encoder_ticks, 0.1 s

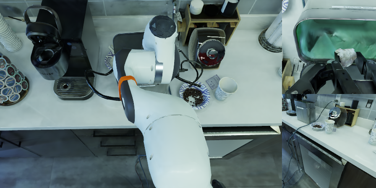R joints 16 5 -11 -111 4 136 -6, 662 68 260, 34 7 -94, -15 99 2, 33. Camera 142 81 992, 45 2 -89, 4 -100 0
2235,2104,1919,783,2097,3595,1981,33

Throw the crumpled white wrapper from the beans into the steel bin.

2241,2115,1920,772,2076,3635,2003,0
